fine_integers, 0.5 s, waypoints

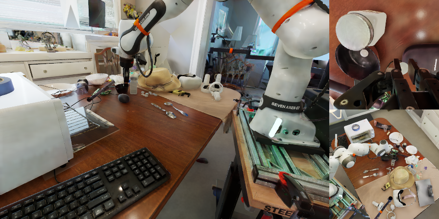R 734 -166 81, 15 -15 -98, -53 82 -21, 18. Camera 248 651 356, 25 -87 -42, -95 -31 8
73389,-16638,8109,-8654,28986,-2820,1798

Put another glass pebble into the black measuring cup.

78147,-21147,8785,-10744,28265,-3746,0
